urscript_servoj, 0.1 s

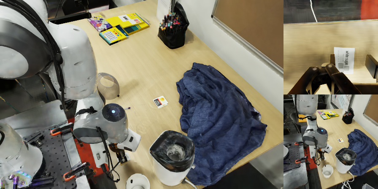R joints -18 29 2 -155 9 182 -21, 347 -109 27, -3 1 -100, 9 100 1, 56. Camera 261 -475 904, 30 55 -78, 88 -47 0
servoj([-0.3129, 0.5013, 0.0319, -2.6994, 0.1518, 3.1791, -0.3665])
rq_move(94)

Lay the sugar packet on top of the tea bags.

servoj([-0.3219, 0.5266, 0.0303, -2.6789, 0.1483, 3.2079, -0.3737])
